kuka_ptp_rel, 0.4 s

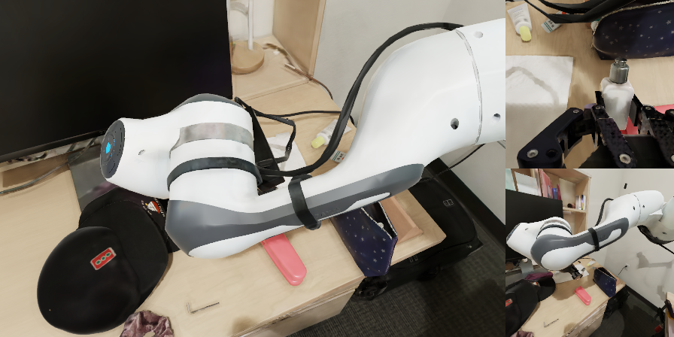R joints -11 60 61 -81 -71 73 -18, 595 165 119, -9 -66 -75, -97 23 -9, 31. Camera 316 398 686, 51 -33 -79, -54 -84 0

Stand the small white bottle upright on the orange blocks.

PTP_REL {A1 2.22, A2 -6.56, A3 -2.09, A4 -21.80, A5 -15.44, A6 1.13, A7 -1.52}
GRIP(18.9)
